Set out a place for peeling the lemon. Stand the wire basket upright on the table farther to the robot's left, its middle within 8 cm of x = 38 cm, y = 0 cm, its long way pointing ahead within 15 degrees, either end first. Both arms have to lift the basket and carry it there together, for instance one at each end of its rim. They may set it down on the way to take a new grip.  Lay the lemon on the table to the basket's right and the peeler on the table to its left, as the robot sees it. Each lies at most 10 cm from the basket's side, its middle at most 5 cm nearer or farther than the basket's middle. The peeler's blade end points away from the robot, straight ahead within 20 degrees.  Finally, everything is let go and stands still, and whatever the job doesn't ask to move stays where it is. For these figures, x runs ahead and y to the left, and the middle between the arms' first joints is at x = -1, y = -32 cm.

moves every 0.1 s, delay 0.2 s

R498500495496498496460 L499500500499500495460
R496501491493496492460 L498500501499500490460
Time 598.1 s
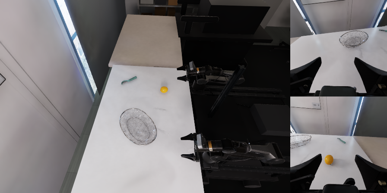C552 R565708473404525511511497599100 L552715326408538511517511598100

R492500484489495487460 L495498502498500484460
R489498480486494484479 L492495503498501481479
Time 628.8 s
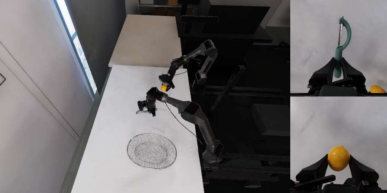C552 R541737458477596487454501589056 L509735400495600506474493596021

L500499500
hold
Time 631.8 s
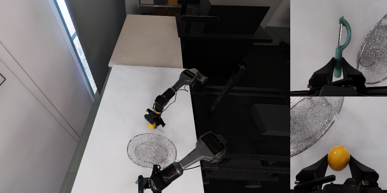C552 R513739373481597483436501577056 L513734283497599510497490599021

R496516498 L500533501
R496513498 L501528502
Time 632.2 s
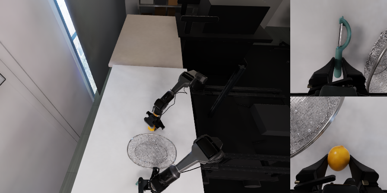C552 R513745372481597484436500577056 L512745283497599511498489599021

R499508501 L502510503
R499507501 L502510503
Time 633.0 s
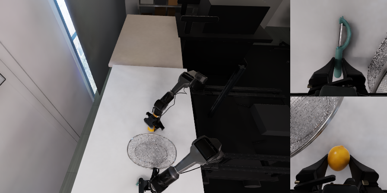C552 R513746372481597484436500577056 L513748283498599511498489599021

R500502501
R500502501
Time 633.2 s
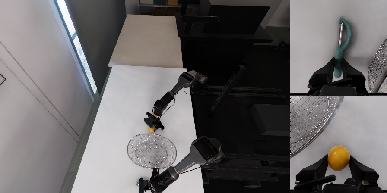C552 R513746372481597484436500577056 L513749283498599511497488599021

R500502501
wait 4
R500501501500500500533 L500500500500500500522
R500501500500500500533 L500500500500500500522
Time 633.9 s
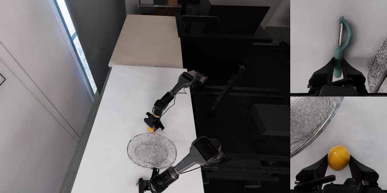C552 R513746372480597483436500577056 L513749283498599511497488599021

R501492501500500500527 L500491499500500500517
R502481502500500500508 L501482499
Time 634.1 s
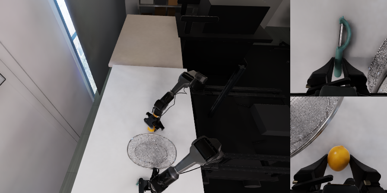C552 R513747372480597483436500577071 L513749283498599511497488599032

R505463505 L505463501
R509445508 L507446502
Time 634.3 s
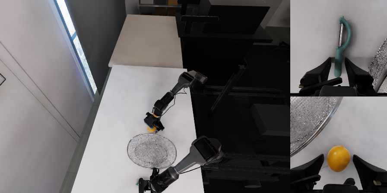C552 R513747372480597484436500577088 L513748283498599512498488599041

R515434514 L517439505
R520431519498500502500 L527439508
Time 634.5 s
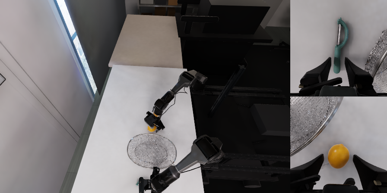C552 R514744373481597484436500577088 L513743284498599512498488599041

R521443521 L530451509498500500500
R520458521 L531463510
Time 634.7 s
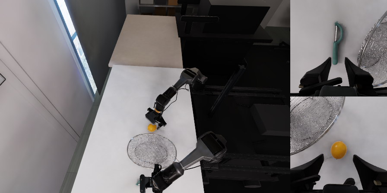C552 R516733374480597483436500577088 L515733285496599512498488599041

R513477515 L522480506
R508488510 L514491501
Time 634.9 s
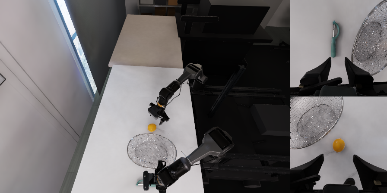C552 R519723377478596481436500577088 L519725287495599512499488599041

R504494506 L508497498
R503495505 L506498497
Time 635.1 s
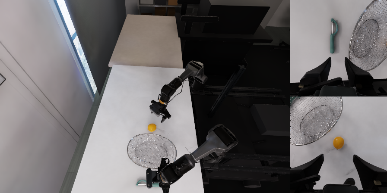C552 R521720378478596481436500577088 L522722288495599511499488599041

R502494504 L505498498
R502494504 L505498498
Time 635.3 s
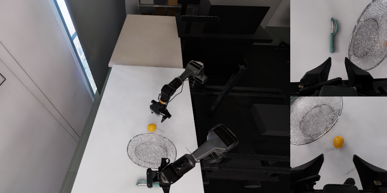C552 R521721379478596482436500577088 L522722288495599512499488599041

R501494503 L504497498
R500495502 L503498499
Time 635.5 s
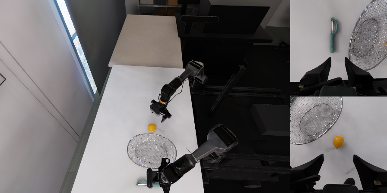C552 R521721379479596482436500577088 L522722288495599511499489599041

R500496500 L502499499
R500497499
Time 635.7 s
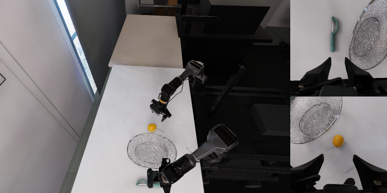C552 R521720380480596483437500577088 L523721288496599511498489599041

R500498499
hold
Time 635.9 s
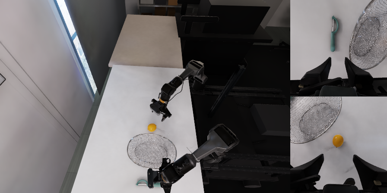C552 R521720380479596483437500577088 L523721288496599511498489599041

hold
hold
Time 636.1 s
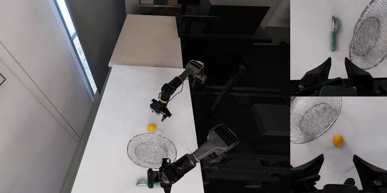C552 R521719380479596483437500577088 L523721288496599511498489599041

hold
hold
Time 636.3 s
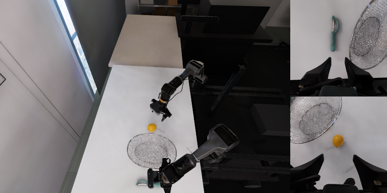C552 R521719380479596483436500577088 L523721288496599511498489599041

hold
hold
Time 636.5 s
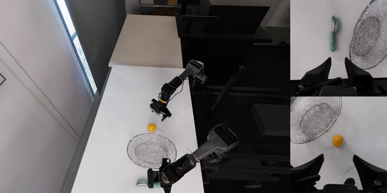C552 R521719380479596483436500577088 L523721288496599511498489599041

hold
hold
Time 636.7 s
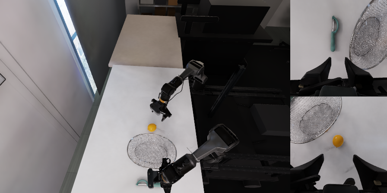C552 R521719380479596483436500577088 L523721288496599511498489599041

hold
hold
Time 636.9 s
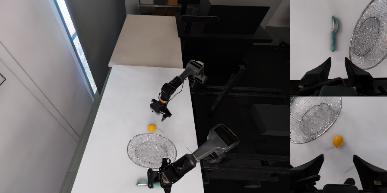C552 R521719380479596483436500577088 L523721288496599511498489599041

hold
hold
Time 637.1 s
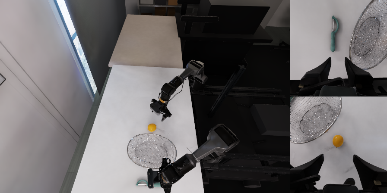C552 R521719380479596483436500577088 L523721288496599511498489599041

done
